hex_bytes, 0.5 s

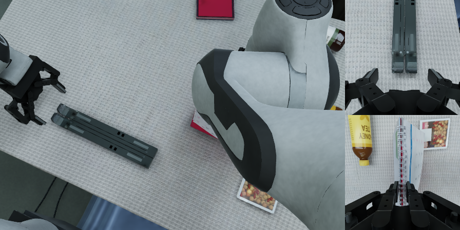R 156 693 290, -1 100 0, -44 0 -90, 13. L -296 833 336, 41 89 -19, -43 1 -90, 85. Camera 885, 0 94 35, 100 0 0

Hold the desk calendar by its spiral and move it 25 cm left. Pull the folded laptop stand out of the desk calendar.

569823809800800800FF67FE8056747FE7FD802010
